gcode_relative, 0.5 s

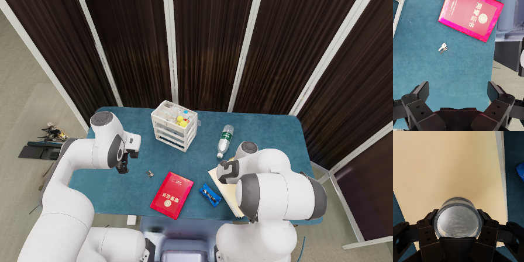R 371 -273 73, 0 0 -100, -34 94 0, 54. L 332 245 319, 2 -2 -100, -100 2 -2, 85. Camera -92 -38 1229, 54 -1 -84, 1 -100 2

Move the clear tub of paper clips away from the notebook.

T1 G91 G1 X32.8 Y40.9 Z20.5 A0.0 B0.0 C0.0 S13.9
